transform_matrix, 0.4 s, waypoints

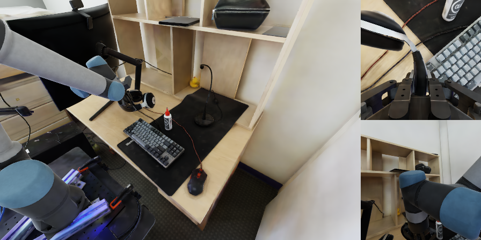R 496 162 119, 29 -26 -92, -72 -69 -3, 16. Camera 98 -462 620, 61 44 -66, 59 -81 0
matrix: 0.630 -0.722 0.288 0.496 -0.673 -0.692 -0.261 0.162 0.387 -0.029 -0.921 0.119; gripper: 0.016

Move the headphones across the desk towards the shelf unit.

matrix: 0.716 -0.593 0.369 0.654 -0.565 -0.802 -0.193 0.128 0.411 -0.070 -0.909 0.093; gripper: 0.000
